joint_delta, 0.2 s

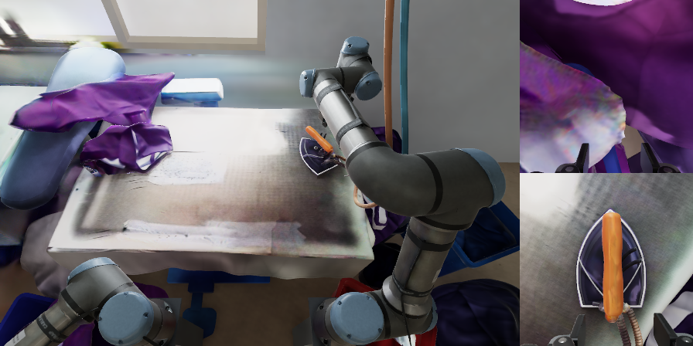R joints -81 -115 -74 -81 90 -22, 675 -324 236, 0 0 -100, 51 -86 0, 62. L joints 51 -175 -59 -36 90 257, -495 868 -374, 0 0 -100, -89 45 0, 49. Camera -82 -28 992, 56 -2 -83, -1 -100 2

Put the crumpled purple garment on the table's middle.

R500500500500500500501 L500504496499500499501
